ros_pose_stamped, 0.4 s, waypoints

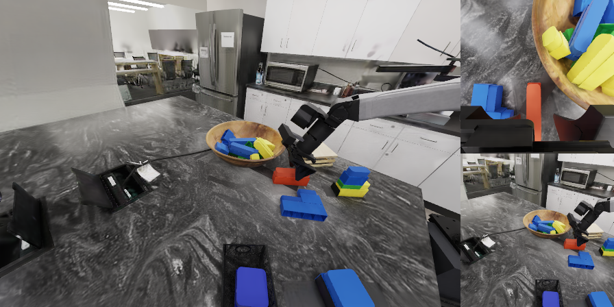R 462 -95 51, 39 12 -91, 28 -96 -1, 73. Camera 570 393 427, 24 -78 -58, -95 -32 4
pose: {position: {x: 0.4621, y: -0.0955, z: 0.0507}, orientation: {x: -0.968, y: -0.137, z: -0.207, w: 0.033}}
gripper: {position: 0.0726}

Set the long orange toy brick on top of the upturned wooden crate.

pose: {position: {x: 0.4714, y: -0.0865, z: 0.0300}, orientation: {x: -0.968, y: -0.136, z: -0.207, w: 0.032}}
